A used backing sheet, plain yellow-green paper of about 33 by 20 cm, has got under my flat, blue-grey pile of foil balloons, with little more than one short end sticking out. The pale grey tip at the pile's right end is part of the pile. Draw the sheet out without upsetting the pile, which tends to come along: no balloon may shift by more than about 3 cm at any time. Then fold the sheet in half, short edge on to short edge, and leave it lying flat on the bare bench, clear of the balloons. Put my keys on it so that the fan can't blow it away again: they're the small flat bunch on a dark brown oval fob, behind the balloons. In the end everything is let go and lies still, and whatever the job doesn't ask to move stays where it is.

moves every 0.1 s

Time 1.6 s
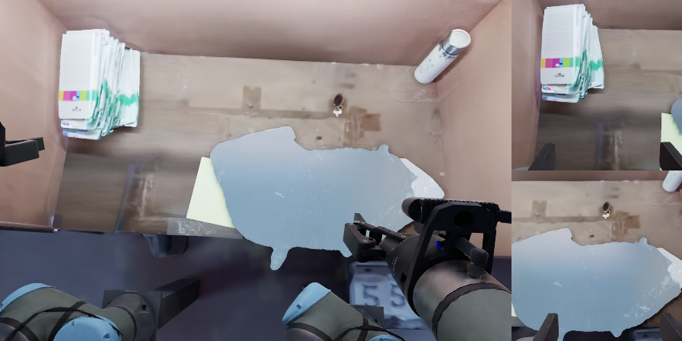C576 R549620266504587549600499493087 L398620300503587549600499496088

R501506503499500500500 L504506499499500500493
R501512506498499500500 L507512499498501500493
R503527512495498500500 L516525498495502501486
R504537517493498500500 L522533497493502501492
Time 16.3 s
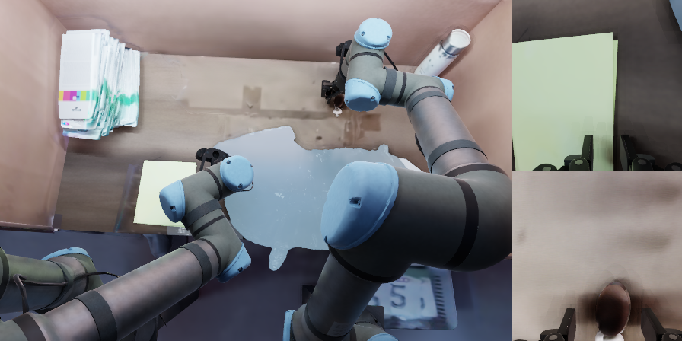C576 R563724368500600500600500491060 L448722295450587503587550494026

R500501499500499500460 L501491500
R500502499500499500460 L502482500
R500502500500500500460 L498465499501501499506
R500501501500500500460 L494455499502501498507
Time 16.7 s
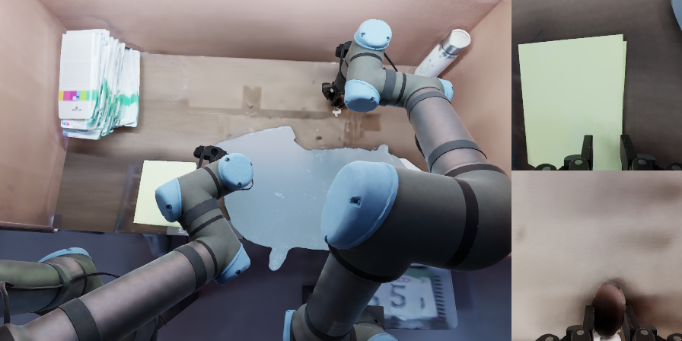C576 R563725367500600500600500492028 L448714294451587504587549494030

R500500501500500500473 L476447497504503494515
R500500500500500500473 L462448495506505490510
R500500500500500500473 L448447493508506487519
L447447493508506487510
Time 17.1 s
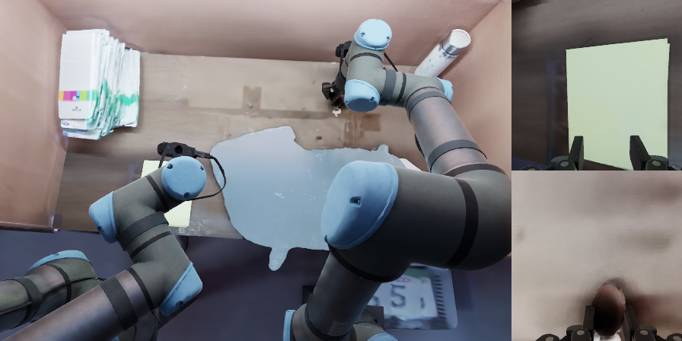C576 R563725367500600500600500492028 L434695292463592514592538492048

R500495500 L445447494508506487517
R500491500 L445448493508507487509
R497478499 L445448493508507487518
R495467499 L446447492508506487510
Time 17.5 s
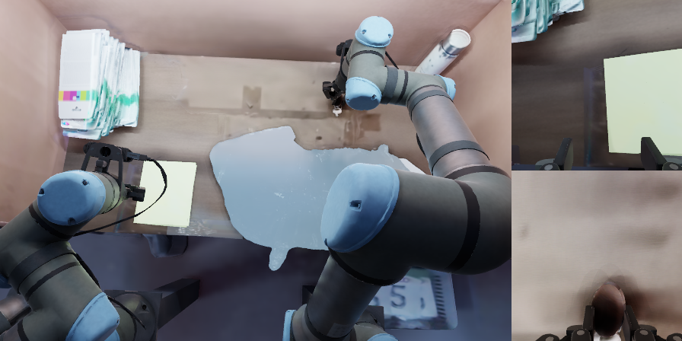C576 R562721367499600499600501492028 L414675290481595526597523487066

R494466498 L446447493508506487518
R494472499 L446446493508506487509
R496484500 L446446493508506487517
R498491501 L446446493508506487509
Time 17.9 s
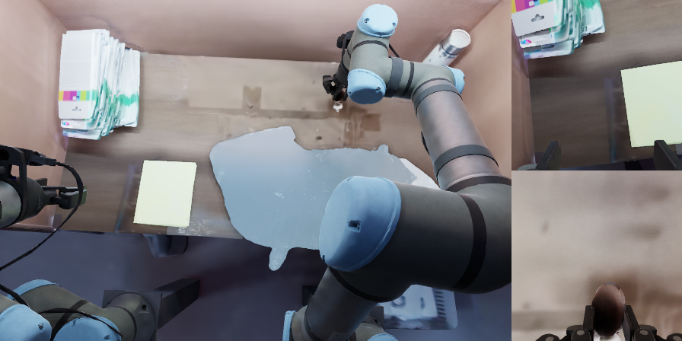C576 R561713366499600499600500492028 L394655288500593536598507481084

R499497501 L457457494507505490508
R499497501 L467468496505504492500
R499497501 L484484498502502496500
R499498501 L492493500
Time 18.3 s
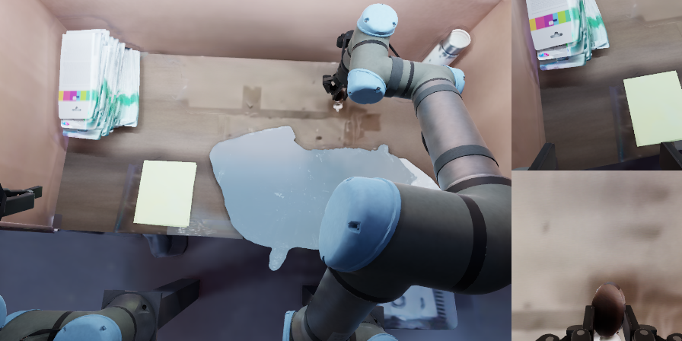C576 R561713366499600499600500492028 L383645286510591541597499477088

hold
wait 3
R492498496
R483497491
R464495480
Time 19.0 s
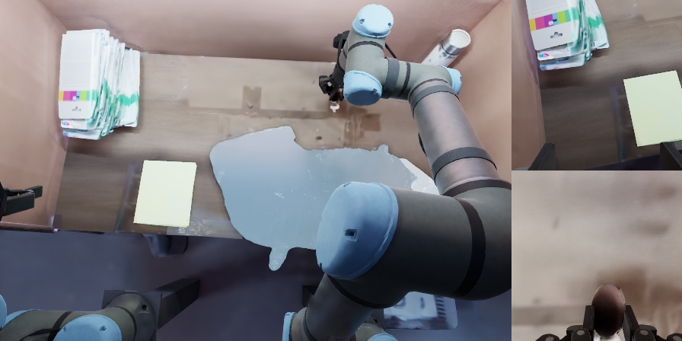C576 R557711364500600500600500492028 L383645286510591541597500477088

R451494473
R439492467
R437492466
R435493464
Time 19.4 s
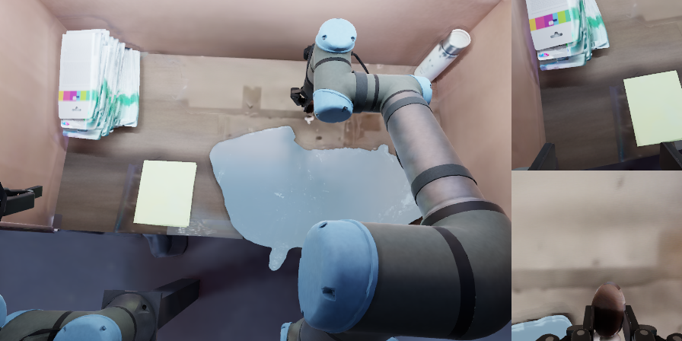C576 R535708353500600500600500492028 L383645286510591541597500477088

R435493465
R435496465
R434498465
R434501464
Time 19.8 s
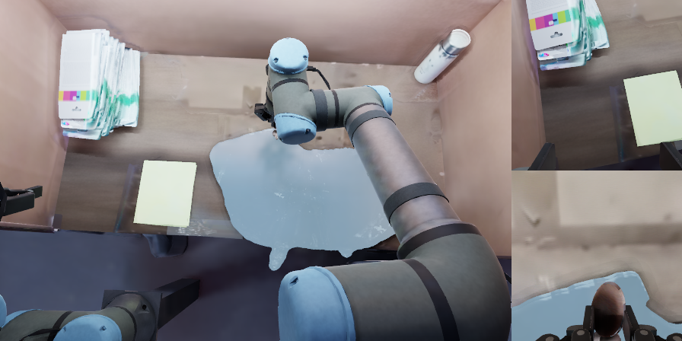C576 R510707341500600500600500492028 L383645286510591541597500477088

R434502464
R435503464
R435502464
R435502464
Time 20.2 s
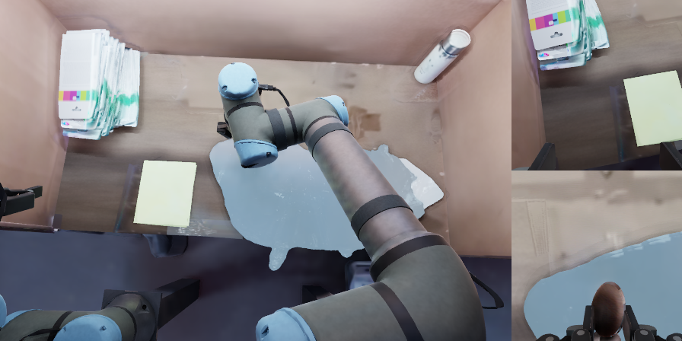C576 R489707330500600500600500492028 L383645286510591541597500477088

R435502464
R434503465
R434503465
R436505465
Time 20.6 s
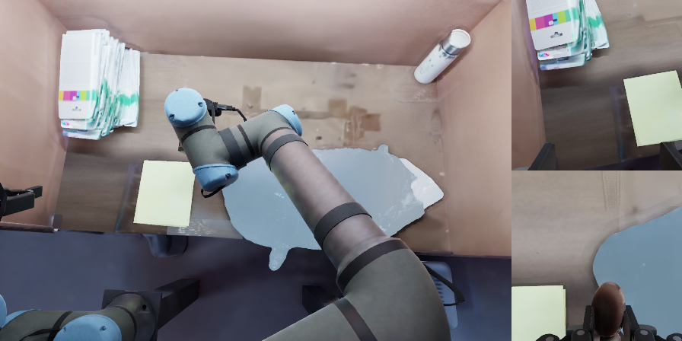C576 R461707316499600500600501492028 L383645286510591541597500477088

R438507466
R443512468
R446516471
R452521474
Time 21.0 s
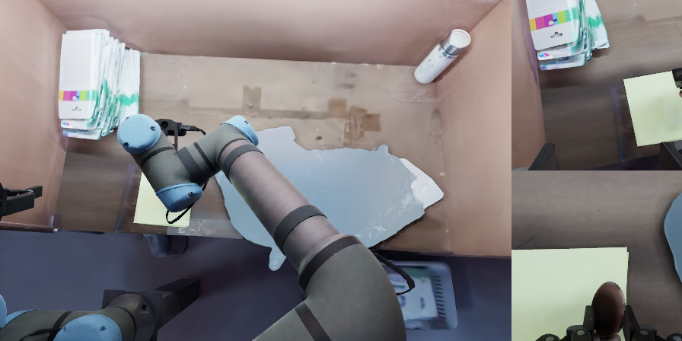C576 R440711305500600500600501492028 L383645286510591541597500477088

R455523476
R467525482
R477525487
R490522494
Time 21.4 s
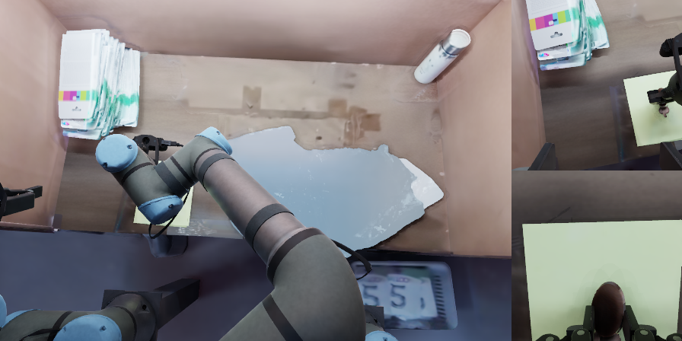C576 R429719299499600500600501492028 L383645286510591541597500477088

R496518497
R500511499
R501509498
R501505498
